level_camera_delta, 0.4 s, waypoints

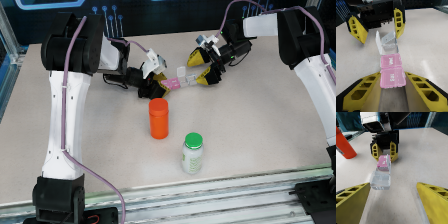R 86 589 789, -88 41 -25, -25 6 97, 92. L -11 607 736, 87 46 17, 17 6 -98, 41. Camera 620, 0 70 71, 100 1 0

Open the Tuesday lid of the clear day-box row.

R509478497507498498501 L503506489495503496489
